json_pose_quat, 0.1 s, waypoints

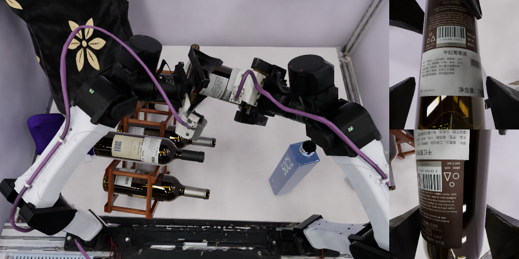R 277 -103 399, 58 68 -46, 78 -28 57, 74. L 284 -21 425, 20 -90 -39, -28 33 -90, 84. Camera -120 -7 981, 45 3 -89, 2 -100 -2
{"right": {"position": [0.277, -0.103, 0.399], "rotation": [0.046, -0.608, -0.599, -0.519], "gripper": 0.074}, "left": {"position": [0.284, -0.021, 0.425], "rotation": [0.004, -0.176, 0.815, -0.553], "gripper": 0.084}}

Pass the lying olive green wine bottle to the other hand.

{"right": {"position": [0.277, -0.103, 0.398], "rotation": [0.045, -0.612, -0.597, -0.517], "gripper": 0.034}, "left": {"position": [0.288, -0.024, 0.420], "rotation": [0.005, -0.182, 0.817, -0.548]}}
